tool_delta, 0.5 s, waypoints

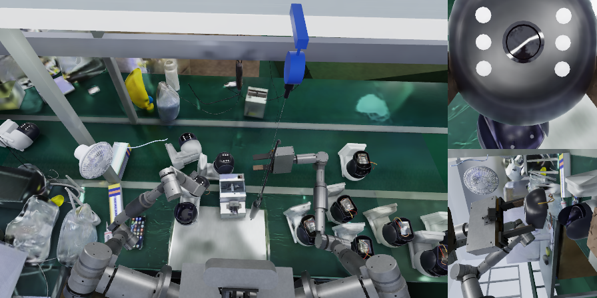R 150 1069 630, -99 9 -5, 9 99 -5, 78. L -119 1100 529, 23 93 28, 81 -2 -59, 73. Camera 1376, 0 83 55, 100 -1 0

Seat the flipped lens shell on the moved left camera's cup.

R501498467500500390500 L422492510498483440489
